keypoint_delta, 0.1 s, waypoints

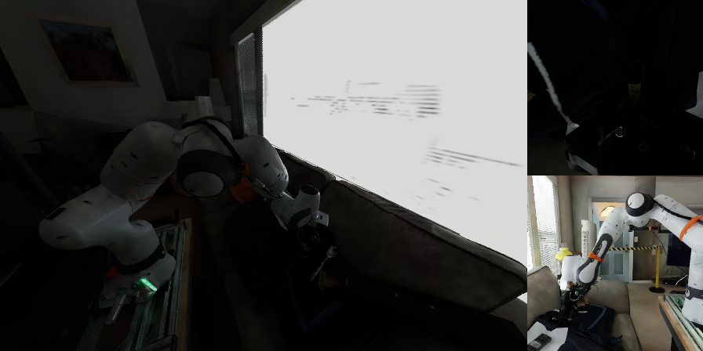R 211 665 524, 11 99 10, -38 -6 93, 18. Camera 794, 0 48 88, 100 0 0

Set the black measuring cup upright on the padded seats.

R481470498496499513508501479
